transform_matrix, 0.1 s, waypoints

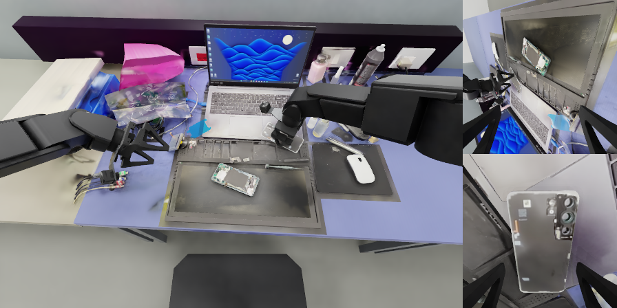R 631 -156 39, 8 -1 -100, 84 -53 7, 80. L 484 220 159, 0 -76 -65, 0 65 -76, 89. Base. Camera 218 27 617, 50 0 -86, 0 -100 0
right matrix: 0.530 0.844 0.080 0.631 0.847 -0.531 -0.011 -0.156 0.034 0.074 -0.997 0.039; gripper: 0.080
left matrix: -1.000 0.001 -0.004 0.484 0.004 0.654 -0.756 0.220 0.002 -0.756 -0.654 0.159; gripper: 0.089
base: 0.000 0.000 0.000

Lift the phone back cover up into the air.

right matrix: 0.535 0.841 0.084 0.631 0.844 -0.537 0.002 -0.158 0.047 0.070 -0.996 0.035; gripper: 0.082
left matrix: -1.000 0.002 -0.003 0.485 0.003 0.652 -0.758 0.219 0.001 -0.758 -0.652 0.160; gripper: 0.090
base: -0.001 0.000 0.000
